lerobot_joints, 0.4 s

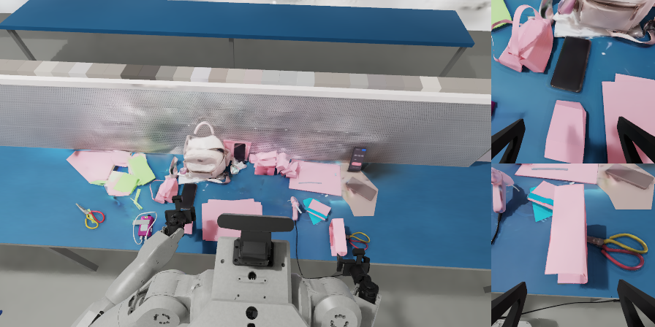R joints 47 0 -38 130 -5 -29 37, 259 -448 139, 81 3 -59, 4 -100 1, 89. L joints -28 48 -1 -131 74 34 -51, 431 331 172, 70 11 -70, 16 -99 0, 89. Camera -94 18 1376, 56 1 -83, 4 -100 1
{"right_j1.pos": 46.6, "right_j2.pos": 0.4, "right_j3.pos": -38.4, "right_j4.pos": 129.5, "right_j5.pos": -5.3, "right_j6.pos": -29.4, "right_j7.pos": 37.4, "right_grip.pos": 99, "left_j1.pos": -27.7, "left_j2.pos": 48.0, "left_j3.pos": -1.4, "left_j4.pos": -131.5, "left_j5.pos": 73.6, "left_j6.pos": 33.7, "left_j7.pos": -51.3, "left_grip.pos": 99}

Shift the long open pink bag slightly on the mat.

{"right_j1.pos": 42.4, "right_j2.pos": -0.1, "right_j3.pos": -34.3, "right_j4.pos": 125.3, "right_j5.pos": -2.8, "right_j6.pos": -27.7, "right_j7.pos": 34.7, "right_grip.pos": 100, "left_j1.pos": -27.7, "left_j2.pos": 48.0, "left_j3.pos": -1.4, "left_j4.pos": -131.5, "left_j5.pos": 73.6, "left_j6.pos": 33.7, "left_j7.pos": -51.3, "left_grip.pos": 100}
